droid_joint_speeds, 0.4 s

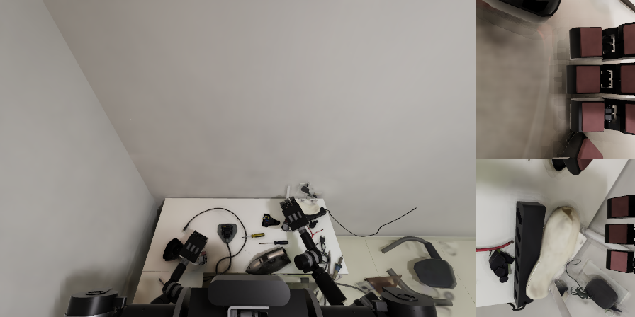R joints 118 -82 -123 -63 -141 14 137, 621 -274 147, 41 72 -57, 89 -45 7, 66, tips -27 91 162, -18 158 184, -23 181 160, -21 200 131. L joints 70 73 145 60 126 -31 34, 462 266 0, 17 -83 -53, -94 -30 18, 7, tips -15 -101 153, -29 -103 125, -38 -124 103, -37 -142 78. Camera -51 12 1410, 68 2 -73, 1 -100 -2

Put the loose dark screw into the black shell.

[0.00, 0.00, 0.00, 0.00, 0.00, 0.00, 0.00, 0.44, 0.000, 0.000, 0.000, 0.000, 0.000, 0.000, 0.000, 0.000, 0.000, 0.000, 0.000, 0.000, 0.18, -0.03, -0.37, 0.35, 0.02, 0.30, 0.23, 0.95, 0.000, 0.000, 0.000, 0.000, 0.000, 0.000, 0.000, 0.000, 0.000, 0.000, 0.000, 0.000]
